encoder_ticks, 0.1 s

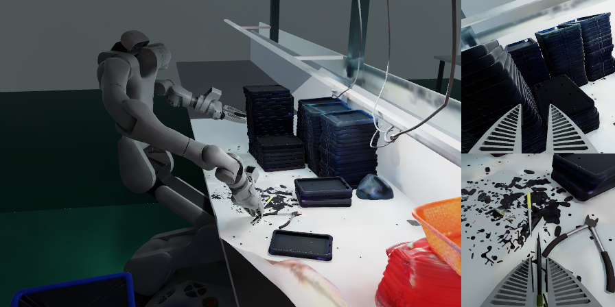R joints -17 -56 -95 -77 41 -6 49, 549 -138 19, 10 62 -78, 99 -15 0, 21. L joints 164 15 -15 -169 -15 27 36, 309 407 223, 82 44 -36, 34 -89 -31, 41. Camera 1001 -1668 841, -32 88 -34, 94 34 0
1859,1412,963,1170,2517,1983,2611,21,3918,2218,1881,131,1878,2352,2456,41

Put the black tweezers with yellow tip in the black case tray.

1857,1416,963,1176,2517,1985,2611,15,3918,2218,1881,131,1878,2352,2456,42
